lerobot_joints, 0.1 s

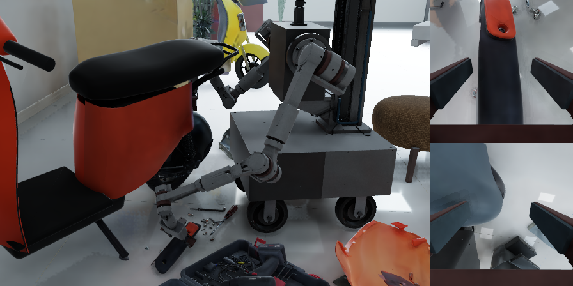R joints 132 -75 -84 -106 13 150 -3, 390 -398 382, -1 -1 -100, -1 -100 1, 78. L joints -119 -67 138 -51 -87 68 129, 488 283 55, -18 -63 -75, -81 52 -25, 77. Camera 524 1833 1016, -10 -93 -34, -99 11 0
{"right_j1.pos": 132.1, "right_j2.pos": -75.1, "right_j3.pos": -84.2, "right_j4.pos": -106.1, "right_j5.pos": 13.4, "right_j6.pos": 149.6, "right_j7.pos": -2.6, "right_grip.pos": 100, "left_j1.pos": -118.7, "left_j2.pos": -66.8, "left_j3.pos": 138.4, "left_j4.pos": -50.8, "left_j5.pos": -86.9, "left_j6.pos": 67.7, "left_j7.pos": 129.0, "left_grip.pos": 99}

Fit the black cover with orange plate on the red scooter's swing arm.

{"right_j1.pos": 132.1, "right_j2.pos": -75.1, "right_j3.pos": -84.2, "right_j4.pos": -106.1, "right_j5.pos": 13.4, "right_j6.pos": 149.6, "right_j7.pos": -2.6, "right_grip.pos": 100, "left_j1.pos": -118.7, "left_j2.pos": -67.4, "left_j3.pos": 138.2, "left_j4.pos": -49.7, "left_j5.pos": -86.8, "left_j6.pos": 67.5, "left_j7.pos": 130.0, "left_grip.pos": 100}
